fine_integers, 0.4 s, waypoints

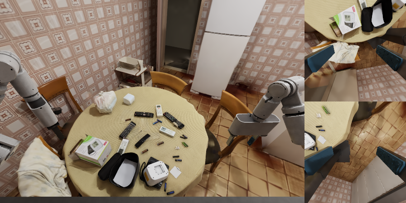R 403 -425 299, -2 -1 -100, 0 -100 1, 94. L 405 423 397, -7 -2 -100, -65 -76 6, 94. Base. Camera 56 -1 879, 75 0 -66, 0 -100 0
40331,-42504,29862,31315,8,-380,9400,40484,42309,39666,29035,-10778,-920,9400,0,0,0

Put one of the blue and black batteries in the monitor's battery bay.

40330,-42504,29864,31302,-1,-390,9400,40484,42315,39668,29026,-10796,-891,9400,1704,-1005,180
